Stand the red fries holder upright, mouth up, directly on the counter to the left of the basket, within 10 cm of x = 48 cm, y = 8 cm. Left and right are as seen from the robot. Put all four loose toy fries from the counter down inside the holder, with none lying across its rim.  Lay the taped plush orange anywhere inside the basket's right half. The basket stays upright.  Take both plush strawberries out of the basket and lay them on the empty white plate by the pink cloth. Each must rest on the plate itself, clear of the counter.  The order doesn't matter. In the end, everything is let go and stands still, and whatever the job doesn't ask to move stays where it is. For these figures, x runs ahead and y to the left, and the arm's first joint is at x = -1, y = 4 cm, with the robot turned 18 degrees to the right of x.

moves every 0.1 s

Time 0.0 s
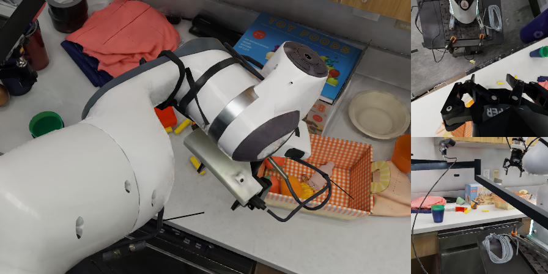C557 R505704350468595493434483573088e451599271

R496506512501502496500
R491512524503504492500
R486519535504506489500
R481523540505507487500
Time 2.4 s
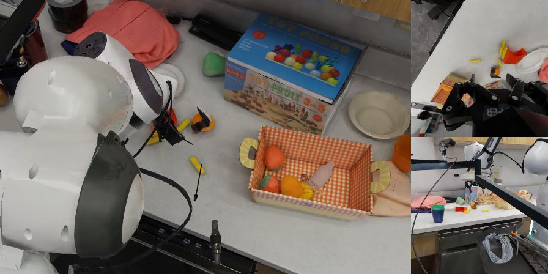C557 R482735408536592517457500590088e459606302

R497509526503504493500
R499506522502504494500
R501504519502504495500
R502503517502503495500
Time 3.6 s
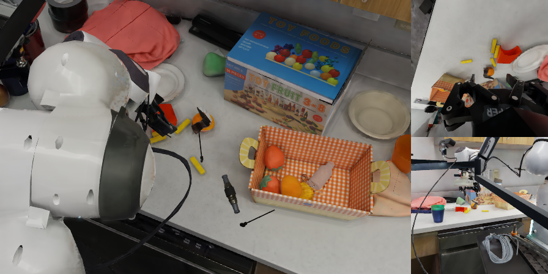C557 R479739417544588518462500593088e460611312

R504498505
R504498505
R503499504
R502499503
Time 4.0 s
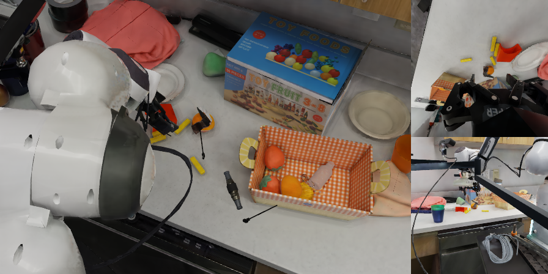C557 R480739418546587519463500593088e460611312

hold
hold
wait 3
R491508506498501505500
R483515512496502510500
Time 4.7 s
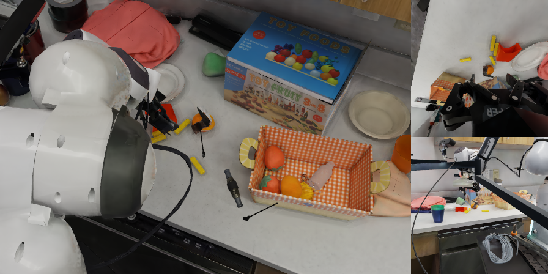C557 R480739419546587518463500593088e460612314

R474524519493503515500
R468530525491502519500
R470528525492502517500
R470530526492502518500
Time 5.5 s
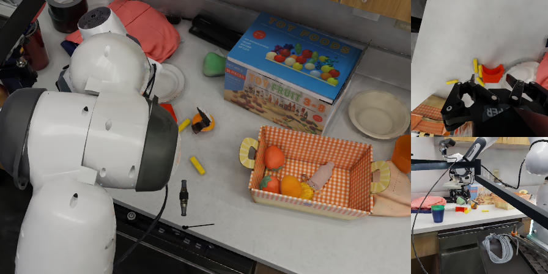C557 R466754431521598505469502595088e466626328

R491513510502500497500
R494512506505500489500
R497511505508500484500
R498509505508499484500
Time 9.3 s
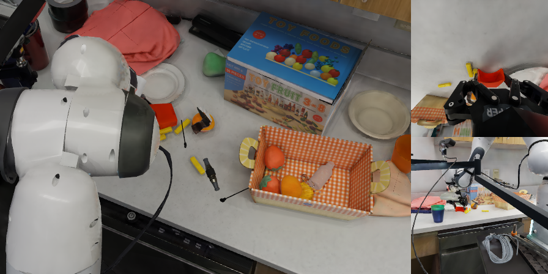C557 R467763434541590514469500595073e459630334

R503468484495496502490
R504469480490493505490
R505477476484489508490
R505484475481488510490
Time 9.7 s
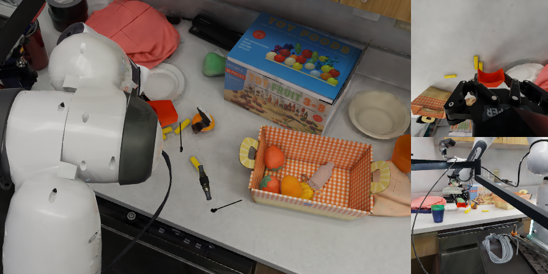C557 R468754429536593510461506592073e461625329

R505490474480486511490
R503493474480486512490
R502494474480486512490
R501493475480486512490
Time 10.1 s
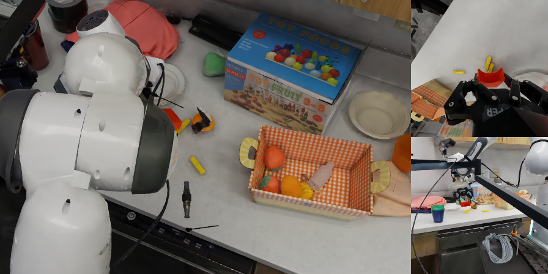C557 R470753421526596496446518582073e466623326

R500492477480485512490
R500491479480485513490
R500491481480486513490
R499492482480486514490
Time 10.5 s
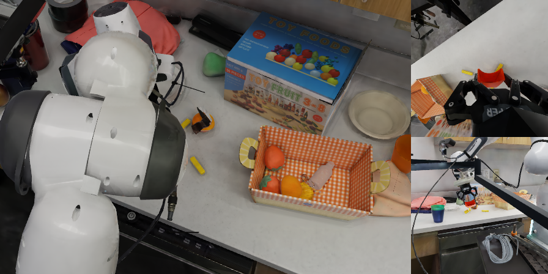C557 R472750413519596480432528568073e469623324

R498494483480486514490
R497496485479486515490
R496499486479486516490
R495501487479486517490
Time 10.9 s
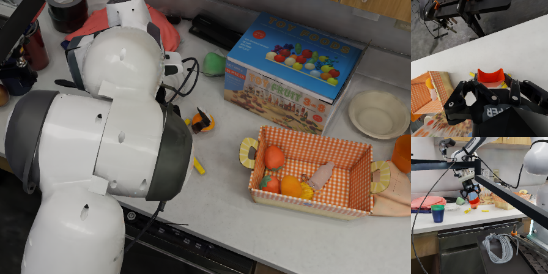C557 R474746405515592464419533549073e470624325

R495502488479487517490
R495501487479487517490
R495500487479487517490
R494500487479487517490
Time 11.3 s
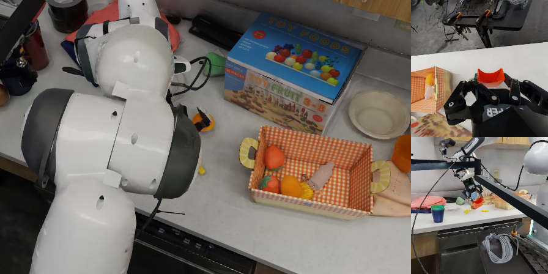C557 R476745398513584448410532529073e473629329

R494499487479488517490
R494499487479488517490
R494499487479487517490
R494499487479487516490
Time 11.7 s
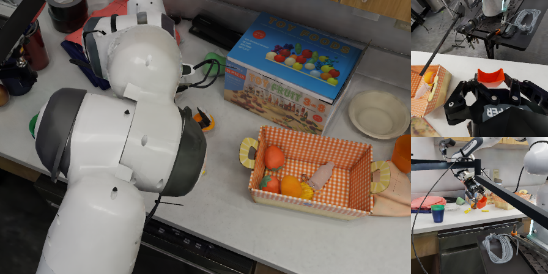C557 R478743391511574433403523510073e474634333

R495500488479486515490
R496501488479486515490
R498504491480485514490
R499507492480486513490
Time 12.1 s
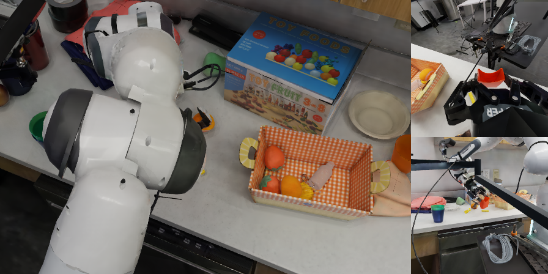C557 R478741385513561422401511492073e474640337

R499511494483488511490
R499515495486490509490
R499518498490494506490
R499517499493497504490
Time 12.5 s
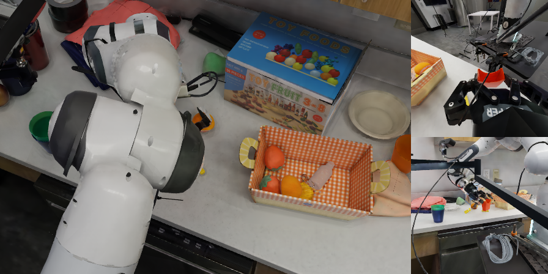C557 R478744382517553417402503482073e474646340

R499515501495499503490
R499513502496499503490
R498513504497499502490
R498514504498499502490
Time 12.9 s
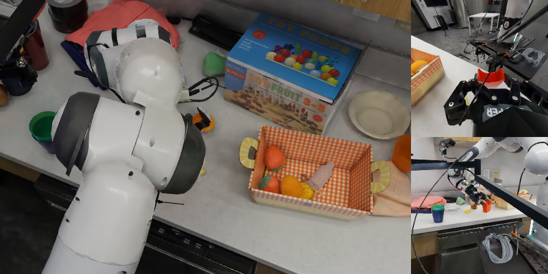C557 R479747381516551416402502482073e474648341

R497514504
R497513505
R498512505
R498510505
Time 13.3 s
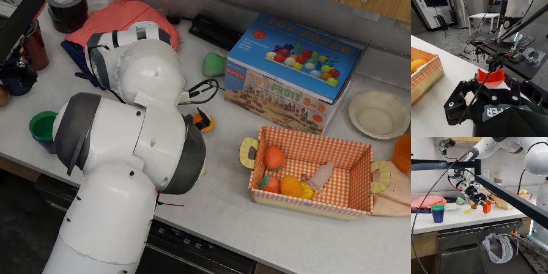C557 R479748380516551416402501482073e474649341

R498509506
R497509506
R497509506
R497508505
R498506504
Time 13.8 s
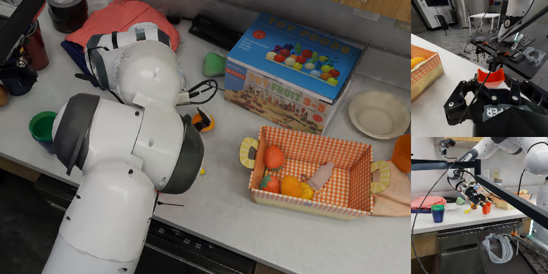C557 R478750381517551416402501481073e473650342

R498503502
hold
R500497499
R501495498
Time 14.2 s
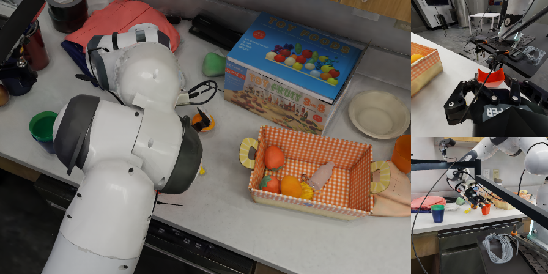C557 R478751382516551416402500481073e473652343

R500495498
R500497498
R499498498
R499498498
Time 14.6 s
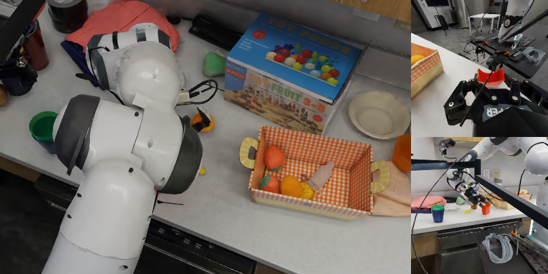C557 R478751382516551415402500481073e473652343

R499499498
R499499498
R499499498
R499501498
R499503498
R499505498
R499507498
R499507498
R499507498
R499507499500500500515
R499507499500500500515
R499506499500500500515
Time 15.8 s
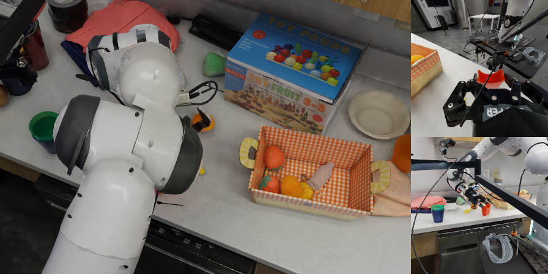C557 R478751382516550415402500481083e473652343

R499505500500500500511
R500503501
R500502501
hold
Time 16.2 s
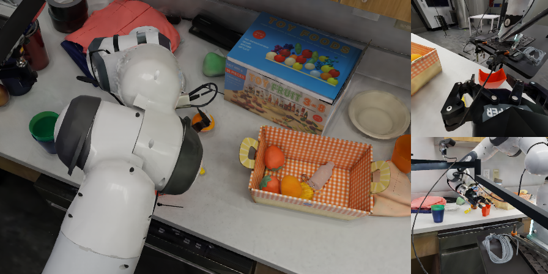C557 R478752382516550415402500481088e473653344

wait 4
R499489507
R498479513
R497466517
R497455518
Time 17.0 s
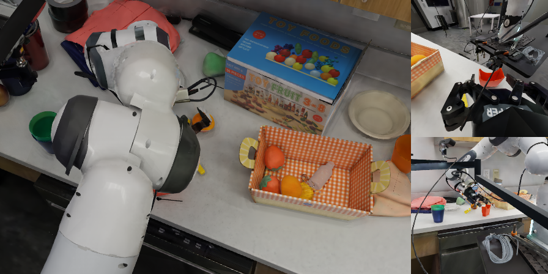C557 R478749384517551415402501481088e472653344

R505454510503505502500
R513458502506509503500
R526466492510515505500
R535473483513519506500
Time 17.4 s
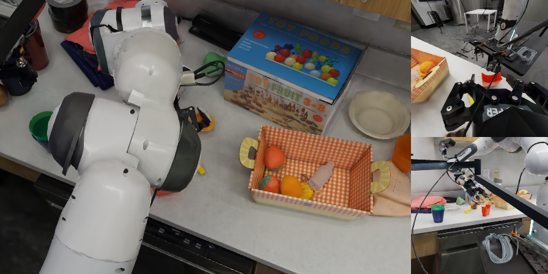C557 R481739388509557418401500489088e474647340

R540480476516522507489
R540482472516523507489
R538482470516522506489
R534482471516521506500
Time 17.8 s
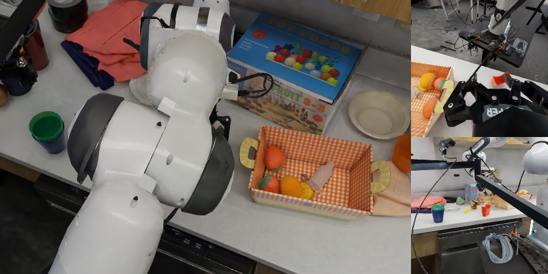C557 R495735383486569429401493512077e484635328

R532484474517520505500
R532485477517520505500
R536488482515518505500
R539490487513516504500
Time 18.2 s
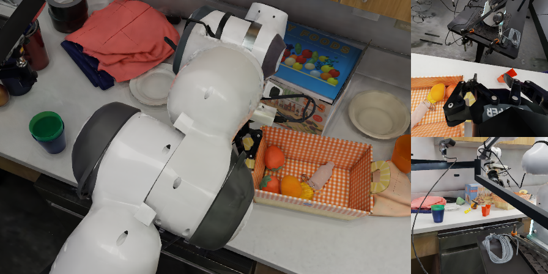C557 R508732378469579446406485531077e489626316

R540493492512514504500
R539495499512514505500
R539495505513514505500
R537494508512514505500
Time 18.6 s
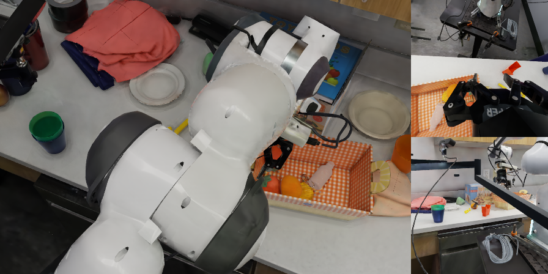C557 R521732377460583461413477543077e493624310

R539492514513514505493
R541491519514515505493
R536493521513513505494
R538495523513514506500
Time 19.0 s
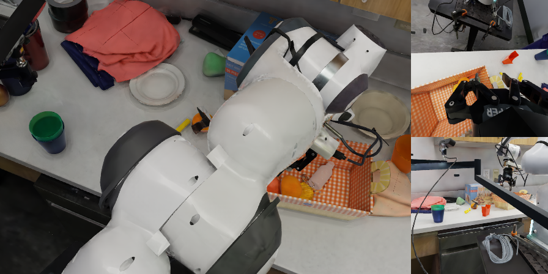C557 R532729379453586478420469552070e497625306

R540497525514515506500
R536498524512513506500
R539498524513514506500
R542497525514514507500
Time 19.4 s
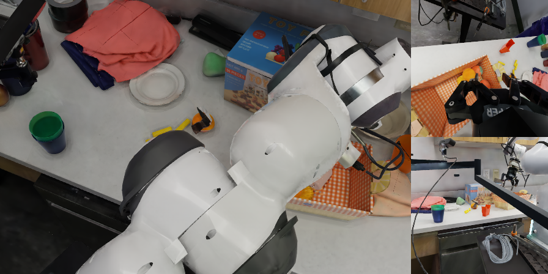C557 R543729384448585495430460559070e502629304

R538497524513513506500
R537499523513513506500
R534500522513512506500
R530501521512511505500
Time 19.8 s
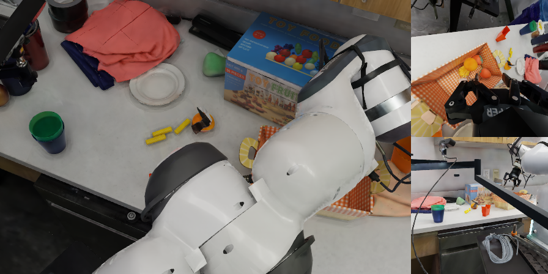C557 R553729389445583512440451564070e507633303

R523500517510508504500
R514504514508505503500
R508507513506503503500
R504508512504502503500
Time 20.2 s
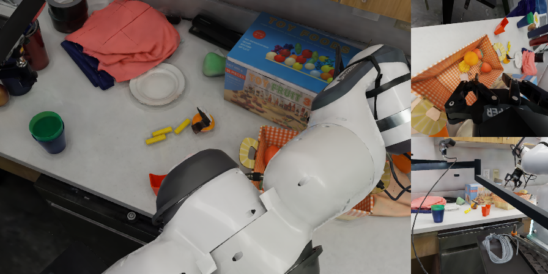C557 R557731391445581520445447565070e510636302

R502508511504501502500
R503508511504501502500
R503507511504500502500
R502507511504500502500
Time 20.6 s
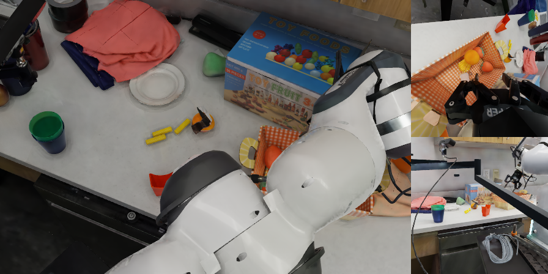C557 R558734391445581521446447565070e511638302

R502506511504500502500
R502503511504500502500
R502500510503500502500
R502498510503500502500
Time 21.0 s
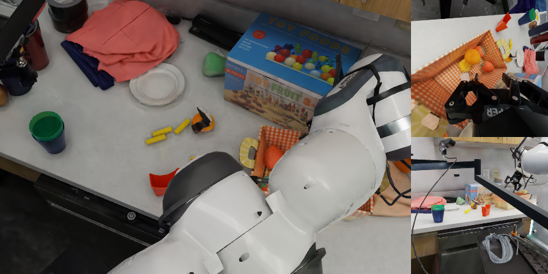C557 R558736392445581521446446565070e511639302

R502497510503500502500
R501497509503500502500
R501498508503500502500
R500499504
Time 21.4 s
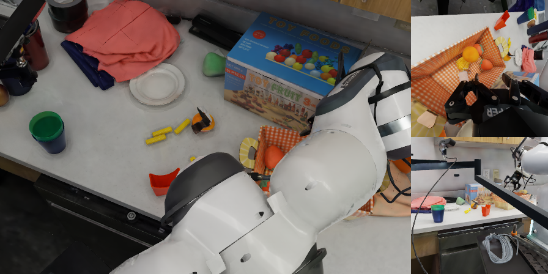C557 R559735394444580523447444564070e512640303

hold
R499499499
R499498498
R499497498
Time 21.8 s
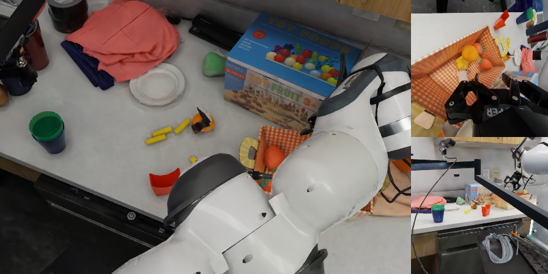C557 R559736395444579524447443563070e513641303

R499498498
R499499498
R499500498
hold
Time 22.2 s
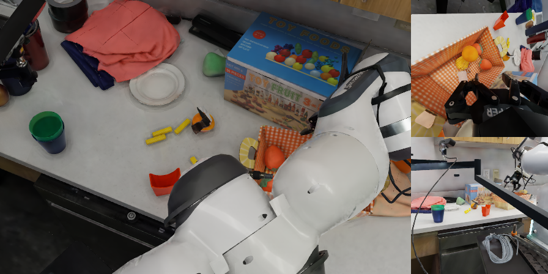C557 R559735394443579524448443563070e513641303

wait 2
R495504500500500499500
R492508501
R489513503500500497500
R488515504501501496500
R488516504501501496500
